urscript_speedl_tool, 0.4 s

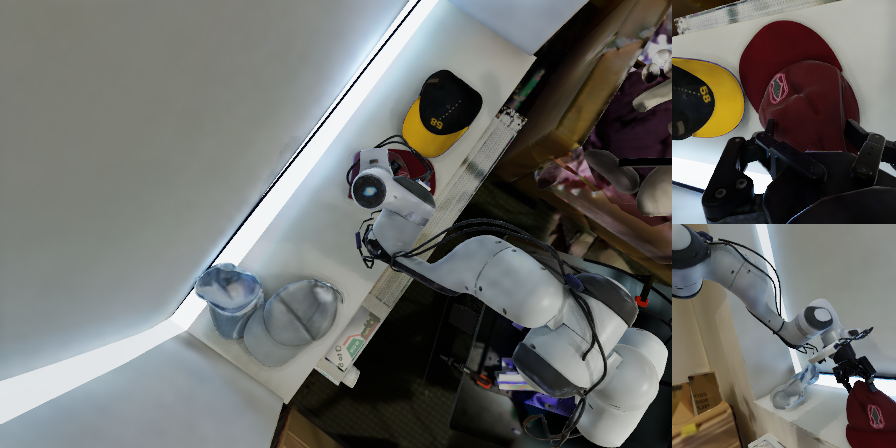R 123 1256 210, 19 96 22, -63 30 -72, 87. Camera 1347, 0 100 8, 100 0 0

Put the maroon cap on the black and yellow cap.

speedl(in_tool([0.001, 0.001, 0.010, 0.00, 0.00, 0.00]), a=5)
rq_move(0)
